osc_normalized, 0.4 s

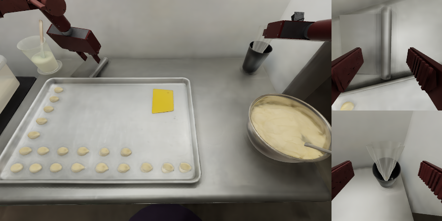R 738 -405 233, 86 -11 -51, -12 -99 1, 88. L 783 340 86, 30 -7 -95, -25 -97 -1, 58. Base. Head 0 54. Camera 182 1 534, 58 0 -82, 1 -100 0

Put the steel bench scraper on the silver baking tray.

[-0.029, -0.001, 0.078, 0.016, 0.055, -0.003, -0.90, 0.033, -0.030, -0.074, 0.006, 0.031, -0.007, -0.23, 0.000, 0.000, -0.004, 0.000, 0.000]
